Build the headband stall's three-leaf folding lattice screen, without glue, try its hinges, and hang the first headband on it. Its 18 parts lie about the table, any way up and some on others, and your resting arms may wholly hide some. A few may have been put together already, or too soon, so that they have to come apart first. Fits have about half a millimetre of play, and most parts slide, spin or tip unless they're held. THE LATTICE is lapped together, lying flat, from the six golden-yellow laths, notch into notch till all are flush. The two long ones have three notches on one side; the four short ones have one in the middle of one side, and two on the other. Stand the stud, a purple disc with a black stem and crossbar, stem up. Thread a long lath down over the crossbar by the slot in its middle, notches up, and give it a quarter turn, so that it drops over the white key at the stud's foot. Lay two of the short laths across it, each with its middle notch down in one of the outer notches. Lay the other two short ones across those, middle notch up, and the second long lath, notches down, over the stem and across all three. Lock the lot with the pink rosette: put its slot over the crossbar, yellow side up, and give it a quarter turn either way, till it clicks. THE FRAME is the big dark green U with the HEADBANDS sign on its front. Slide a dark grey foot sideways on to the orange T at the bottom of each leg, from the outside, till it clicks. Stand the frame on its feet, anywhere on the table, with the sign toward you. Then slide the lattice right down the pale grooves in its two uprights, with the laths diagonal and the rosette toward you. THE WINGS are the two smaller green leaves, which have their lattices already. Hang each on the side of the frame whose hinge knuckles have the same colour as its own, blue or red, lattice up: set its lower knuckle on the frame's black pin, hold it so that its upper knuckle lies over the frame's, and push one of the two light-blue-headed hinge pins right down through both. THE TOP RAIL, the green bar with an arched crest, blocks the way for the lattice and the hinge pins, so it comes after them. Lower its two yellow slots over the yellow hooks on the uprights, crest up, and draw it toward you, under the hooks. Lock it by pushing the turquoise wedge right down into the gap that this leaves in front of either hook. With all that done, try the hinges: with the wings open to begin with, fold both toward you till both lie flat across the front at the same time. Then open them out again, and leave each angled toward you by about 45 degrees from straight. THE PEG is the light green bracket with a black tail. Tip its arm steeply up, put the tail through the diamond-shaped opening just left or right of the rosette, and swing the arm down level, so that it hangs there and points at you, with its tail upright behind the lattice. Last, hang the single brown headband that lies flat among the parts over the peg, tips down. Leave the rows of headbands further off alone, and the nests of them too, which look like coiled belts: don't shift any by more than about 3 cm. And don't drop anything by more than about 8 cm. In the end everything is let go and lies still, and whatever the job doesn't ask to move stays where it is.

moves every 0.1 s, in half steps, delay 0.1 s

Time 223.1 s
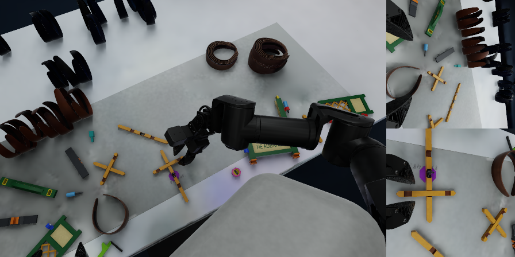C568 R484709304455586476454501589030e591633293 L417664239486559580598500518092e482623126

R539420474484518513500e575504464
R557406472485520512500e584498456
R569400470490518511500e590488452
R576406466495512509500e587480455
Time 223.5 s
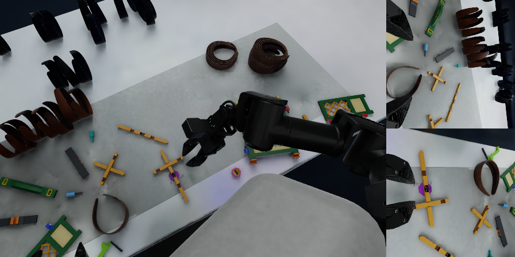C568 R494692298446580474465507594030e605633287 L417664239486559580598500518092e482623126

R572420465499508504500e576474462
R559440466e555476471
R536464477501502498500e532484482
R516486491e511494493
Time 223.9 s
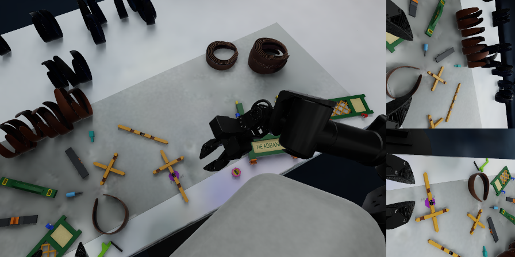C568 R507678292443578476470508595030e618628280 L417664239486559580598500518092e482623126

R501496496
hold
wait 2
R499500504499502502500e502502494
R497500520501508504500e502508488
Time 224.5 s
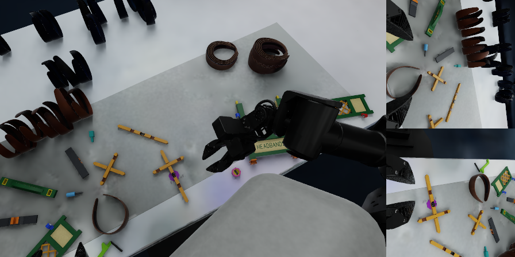C568 R508677291443579476470508595030e619628279 L417664239486559580598500518092e482623126

R495498543500516506500e501516479
R499502566499526508500e501524468
R511506587500534511500e503528456
R529514602498542510500e505530444
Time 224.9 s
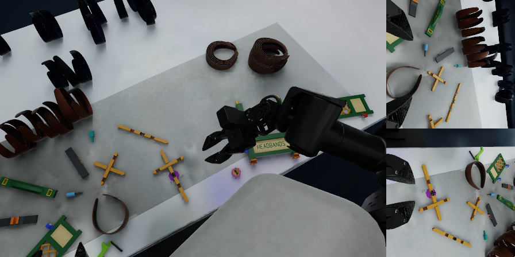C568 R508677301437576484483507598030e619631274 L417664239486559580598500518092e482623126

R556524614497550508500e505532434
R588536620496558505500e507530422
R624550615495562502500e510524414
R662562604494564498500e513518407
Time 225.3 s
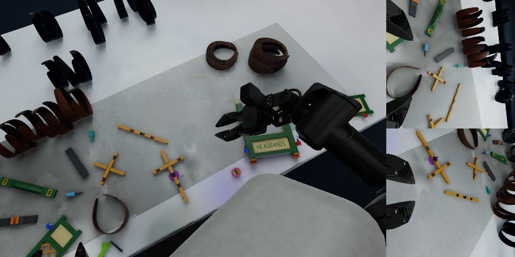C568 R521682324431572507518508598030e621637261 L417664239486559580598500518092e482623126

R699574585494568494500e514510403
R729580560491568488500e513502400
R748580527490566486500e512494404
R754572499492562482500e511486406
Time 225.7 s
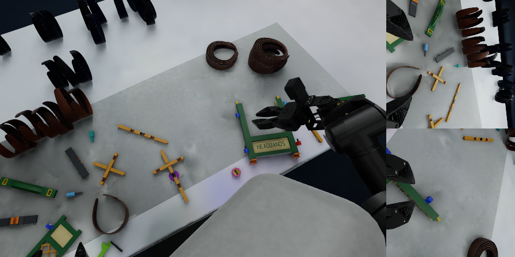C568 R561696339445577533561510579030e623639242 L417664239486559580598500518092e482623126

R749562472490556479500e510482414
R727546455492548480500e508480426
R691532448494540483500e506480438
R647520454494530487500e504482455
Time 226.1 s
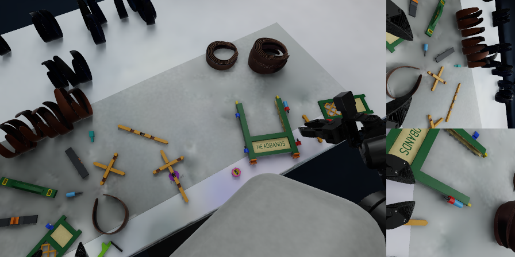C568 R608707334470584544586504551030e625636226 L417664239486559580598500518092e482623126

R588510470496518492500e503488474
R536504488499508496500e500496487
R510502495
hold
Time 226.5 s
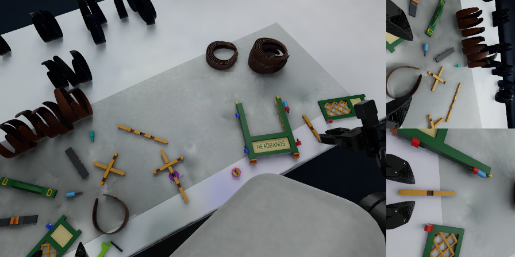C568 R623709329479587545591500542030e625634221 L417664239486559580598500518092e482623126

hold
hold
hold
L499516525494508500460
L500530551487516502460
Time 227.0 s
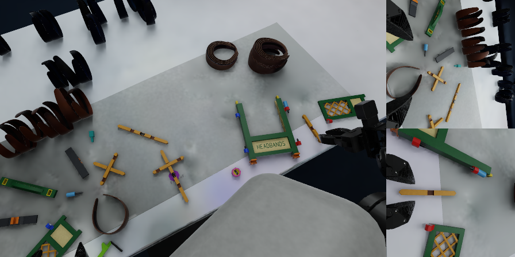C568 R623709329479587545591500541030e625634221 L417665240486560579598500517090e479624127

L501530568487520502460
L501534568487520502461e369526537
L499538566487518502475e377518545
L501542560487518502485
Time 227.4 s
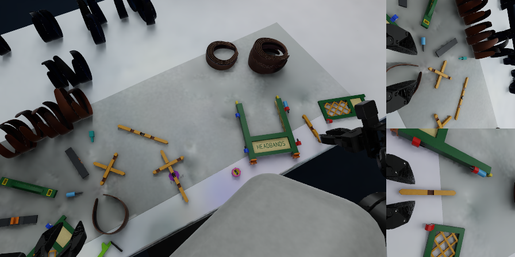C568 R624709329479587546591500541030e625634221 L416672251495568574600501506040e456630133

L503542561487520502495
L501544560487518502500
L501544560487518502500
L502546558487518502500
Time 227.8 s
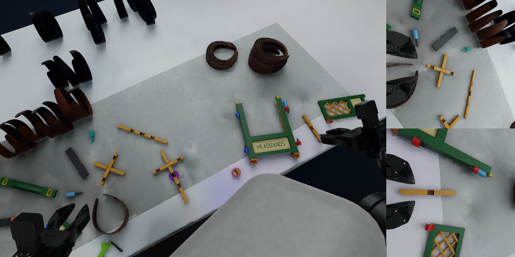C568 R624709329479587546591500541030e625634221 L416681263503574567600503493031e436633145

L500546558487518502500
L501548556485516501500
L500552551487514502500
L499556549489514502500
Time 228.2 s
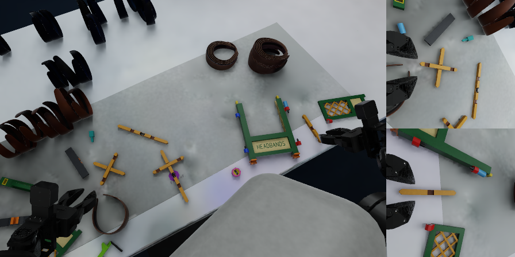C568 R624709329479587546591500541030e625634221 L417691274509581559598502481031e423633160

L500554540489514500500
L501534526492510499500
L499530519494506500500
L499530519496504501500
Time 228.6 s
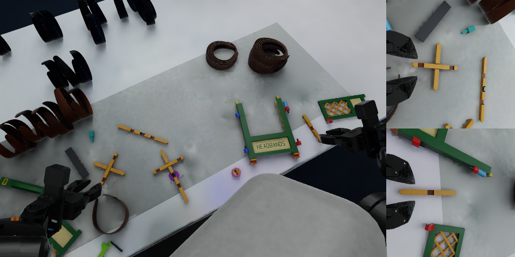C568 R624709329479587546591500541030e625634221 L416700281514584552596501474031e417632171

L500530517496504501500
L503524516496504501500
L502520511497504501500
L503516510
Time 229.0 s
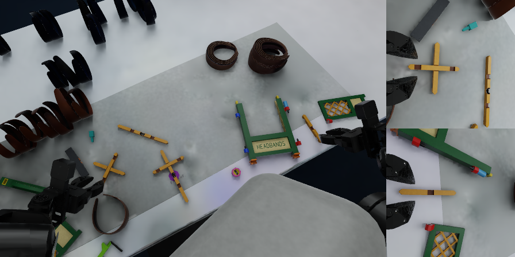C568 R624709329479587546591500541030e625634221 L416705284514586550596501471031e416633176

L502514507498502499500
L502510507
L499508508498502499500
L502510507
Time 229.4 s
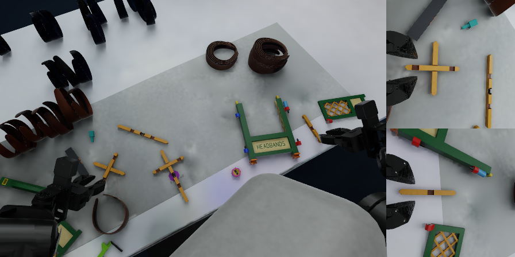C568 R624709329479587546591500541030e625634221 L416707286515586548595500470031e416633178

L500510506
L502508505500502500500
L501502503
hold
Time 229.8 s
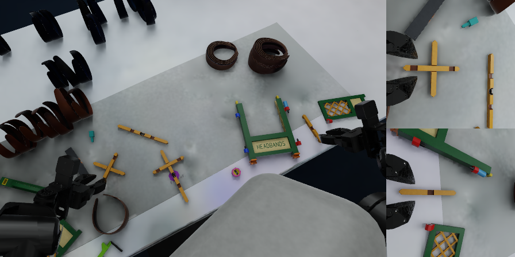C568 R624709329479587546591500541030e625634221 L416709287516586548595500469031e416634179

hold
hold
L502512507
L506524513
L510528514498502499500
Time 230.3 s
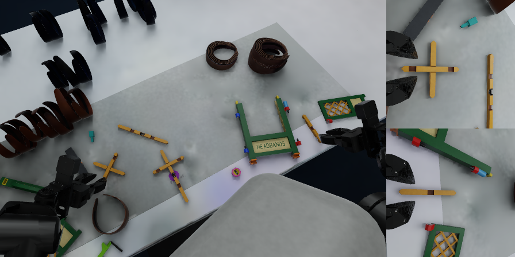C568 R624709329479587546591500541030e625634221 L416710288515586548595501468031e416634180

L508522514
L504518512
L504512506
L503510503
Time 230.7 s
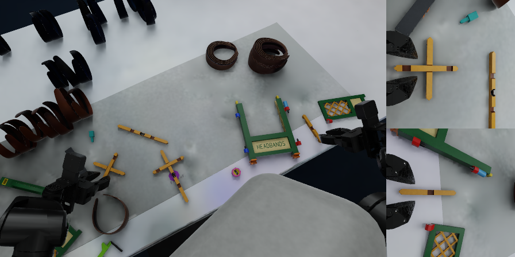C568 R624709329479587546591500541030e625634221 L418714290516587547595500468031e417636183

L502508505
L502510505
L502510505
L502510505
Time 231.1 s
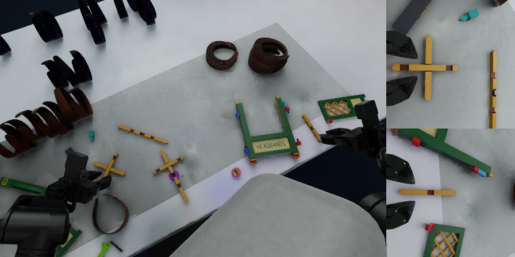C568 R624709329479587546591500541030e625634221 L418716291516587547595500468031e418637184

L504510508
L502506505500502500469
L499502502500502500469
L498500499500500500479
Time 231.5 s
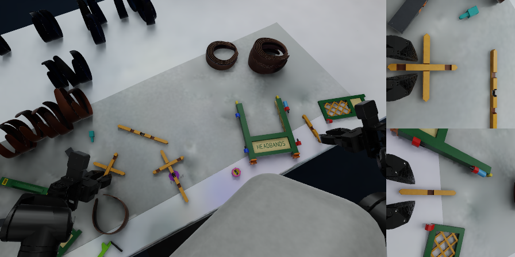C568 R624709329479587546591500541030e625634221 L419717292517587547594500467016e419637185

L498500499500500500490
L498500499500500500490
L498500499500500500490
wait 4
L500490500
L500482500
L499474502
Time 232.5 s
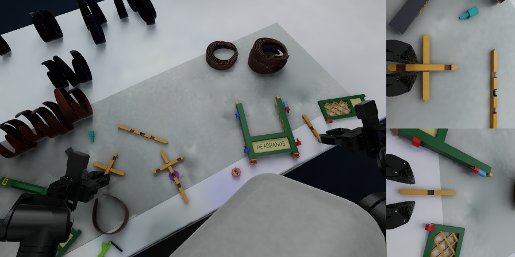C568 R624709329479587546591500541030e625634221 L418717291517587547594500467011e418637185

L501472503
L501472504
L501472504
L499482502
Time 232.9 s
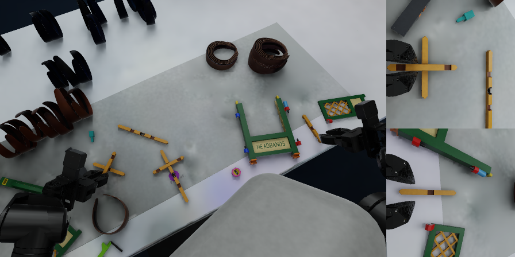C568 R624709329479587546591500541030e625634221 L418712291517587547594500467011e417636185

L499492502
L502498501
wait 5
L527486495500508500490
L553472489500518500490
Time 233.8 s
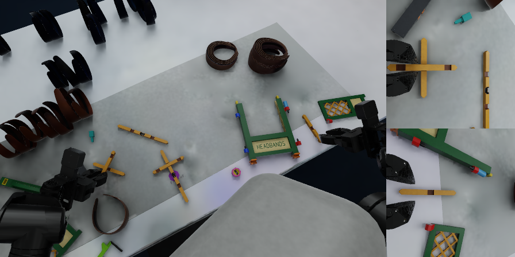C568 R624709329479587546591500541030e625634221 L419710292517587547594500466011e416635184

L567466486500522500490
L568476484500522500490
L573484486500524500490
L572490484500526500490
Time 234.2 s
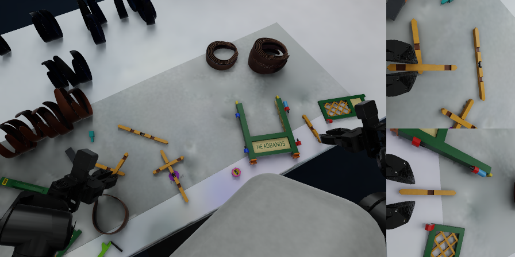C568 R624709329479587546591500541030e625634221 L432704289524587544588500453011e415633183

L574494484500526500490
L572498484499524502490
L576500483500526500490
L546502489500516500490
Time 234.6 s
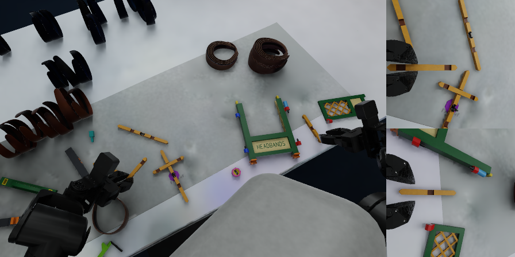C568 R624709329479587546591500541030e625634221 L447703286531587539578500438011e414632184

L543502488500514500490
L558502487500520500490
L576502483500526500490
L546502489500516500490
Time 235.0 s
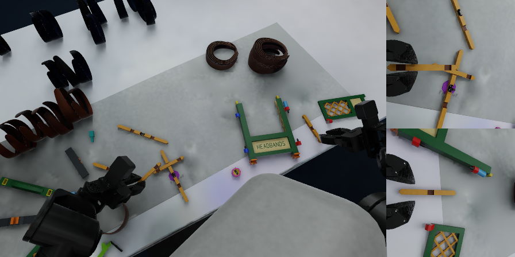C568 R624709329479587546591500541030e625634221 L457703283536587535570500428011e414632185

L548506490500516500490
L559512490500520500490
L574514484501522498490
L546510489500514500490
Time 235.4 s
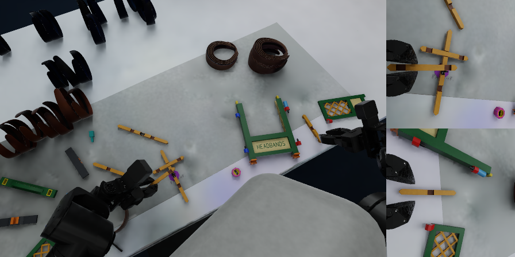C568 R624709329479587546591500541030e625634221 L468705281540587530560500420011e414633188

L535512491500512500490
L532516495500512500490
L533520491498510499490
L525516494500508500490
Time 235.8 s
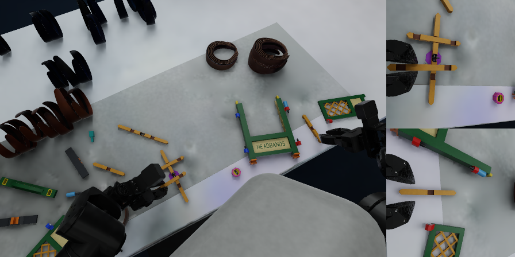C568 R624709329479587546591500541030e625634221 L475707279542587527553500415011e416634190

L521512495500508500490
L515510495500506500490
L511508498
L511508498500504500490
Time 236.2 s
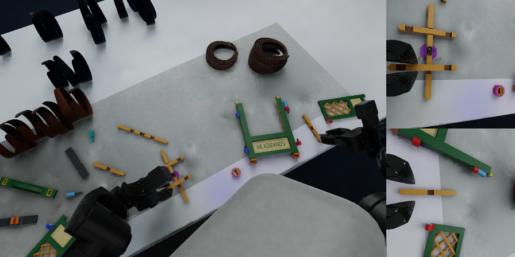C568 R624709329479587546591500541030e625634221 L479709278544586525549500413011e416635192

L511508498
L510508497497504501490
L509508499
L506506500
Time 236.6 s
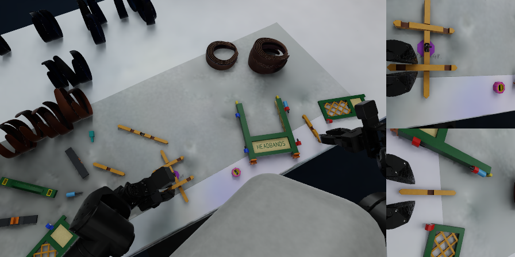C568 R624709329479587546591500541030e625634221 L481711278544587523547500412012e417636193

L503504499
hold
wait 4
L502506501
L502514501502498501490
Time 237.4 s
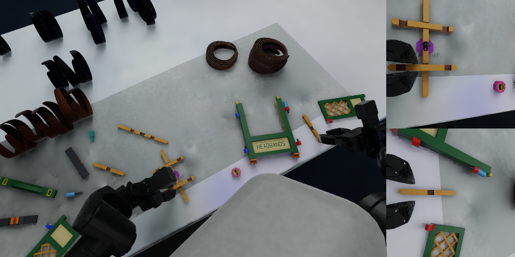C568 R624709329479587546591500541030e625634221 L482711278544587523547500412012e418636193

L503518499
L504516495
L501510498
L503508499
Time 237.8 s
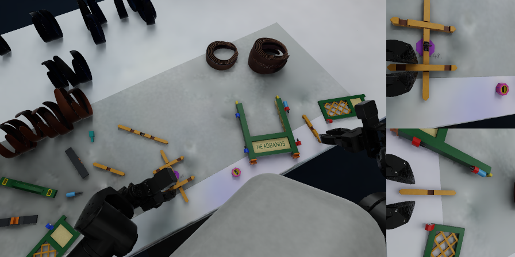C568 R624709329479587546591500541030e625634221 L482714278543587524548501412012e418637193

L503510499
L503510497
L501510496
L503512499
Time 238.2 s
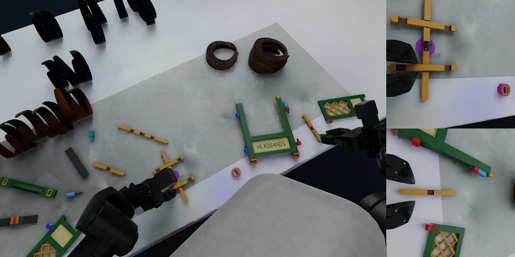C568 R624709329479587546591500541030e625634221 L482715279543587524548501412012e419637193

L503510499
L503506497
L501502496
hold
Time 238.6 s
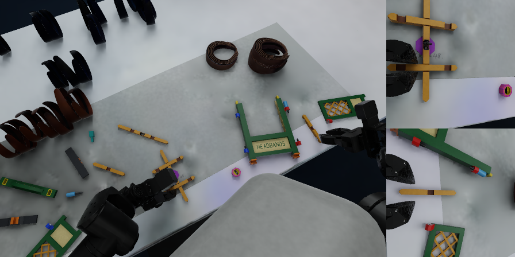C568 R624709329479587546591500541030e625634221 L482717279543587524548501412012e419638193

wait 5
L500500500
L499500502
L499500502500500500514
L499500502500500500514
L499500502500500500511
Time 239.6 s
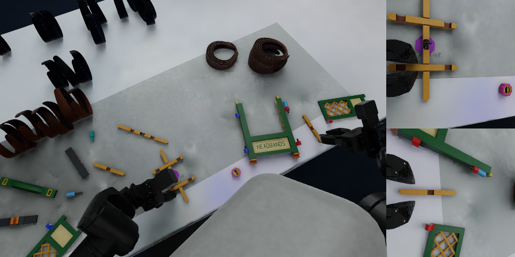C568 R624709329479587546591500541030e625634221 L482717278543587524548501412016e419638193

L499498502500500500505
hold
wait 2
L488472493
L475448487
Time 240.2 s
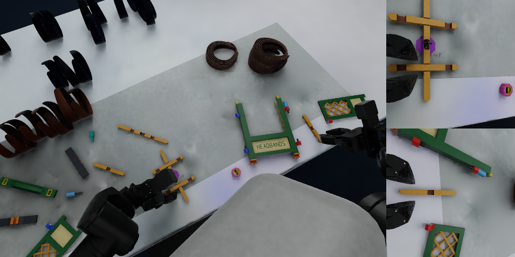C568 R624709329479587546591500541030e625634221 L482716278544587524548500412024e418637193

L442438507501512509506
L418442526500526517506
L412456536501528520500
L421476529499524519500
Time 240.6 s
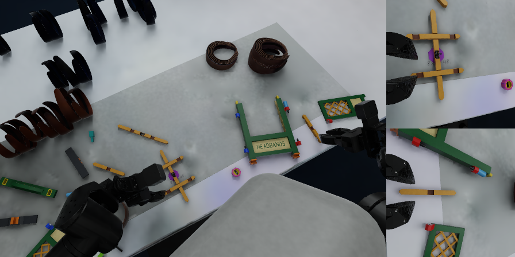C568 R624709329479587546591500541030e625634221 L470705279540590518537502407029e412629195

L438486518499520515500
L437492520499520515500
L430496521498522516500
L437498520499518515500
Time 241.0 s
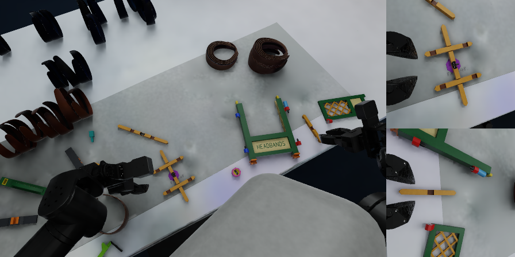C568 R624709329479587546591500541030e625634221 L458702284533594511520505402030e408623200

L437498522499518515500
L432500522498522516500
L439498520499518515500
L440498519499520515500
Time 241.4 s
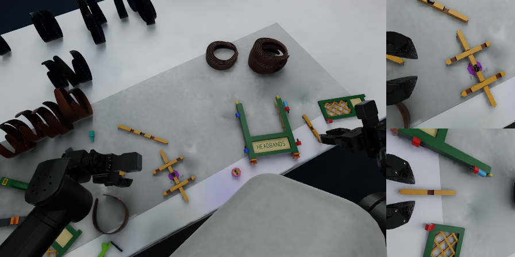C568 R624709329479587546591500541030e625634221 L445701288524597506505505400030e406619204

L435500521499524515500
L441500521500518513500
L439506520499518515500
L439512520499522515500
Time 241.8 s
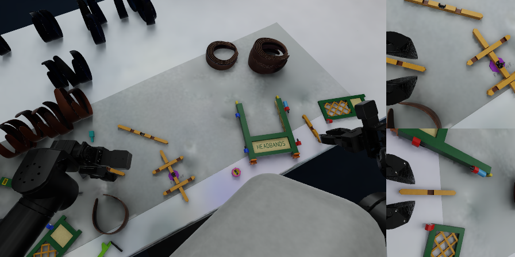C568 R624709329479587546591500541030e625634221 L433701292515599503489505401030e406616208

L442512519497518514500
L452514514498514512500
L465516513499512508500
L471516509500508506500
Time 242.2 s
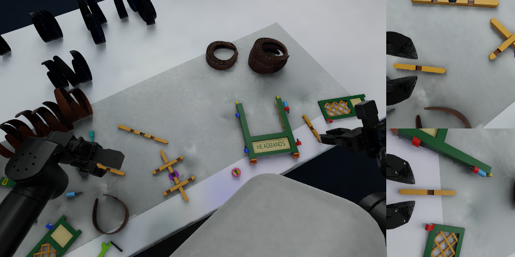C568 R624709329479587546591500541030e625634221 L422704296506600501476502403030e406615213

L478512507500506506500
L483510505499506504500
L487508506499506502500
L487506506499504502500
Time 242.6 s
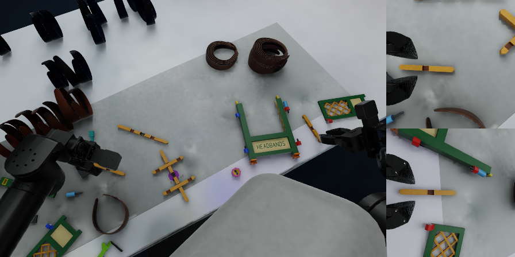C568 R624709329479587546591500541030e625634221 L418706297503600500471501404030e407615215

L490506503499504502500
L490506503501504503500
L490506503501504503500
L490506503499504502500
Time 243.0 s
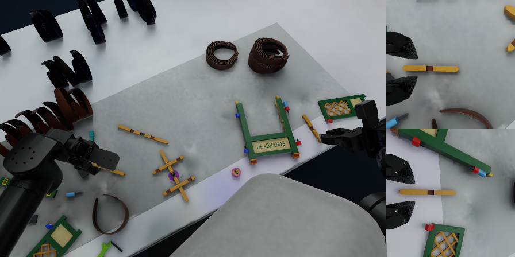C568 R624709329479587546591500541030e625634221 L416707298501600500468500405030e408614217

L495504502
hold
hold
hold
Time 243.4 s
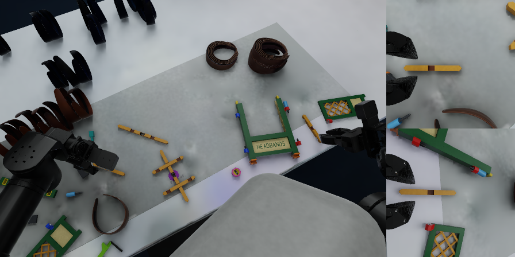C568 R624709329479587546591500541030e625634221 L415708298501600500467500406030e408615217

hold
L498516499
L498528499
L500532494
L502520494
L501516496
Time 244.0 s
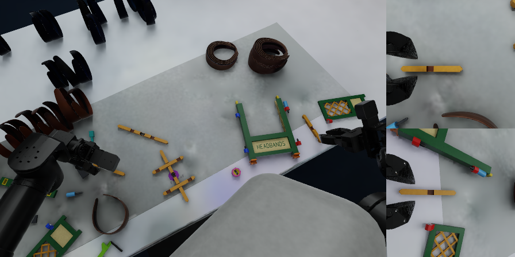C568 R624709329479587546591500541030e625634221 L414712298500600500467500406030e409616218

L501518498499498502500
L502518494
L504516495
L501514496
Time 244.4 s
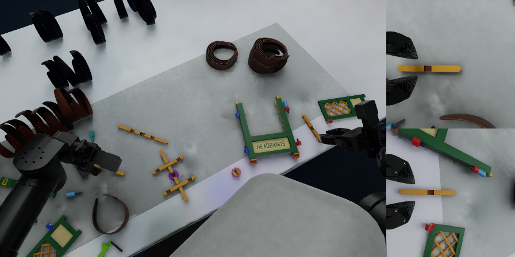C568 R624709329479587546591500541030e625634221 L414714298500600500467500405030e410617219

L501514496
L501514496
L501512496
L501508496500500500470
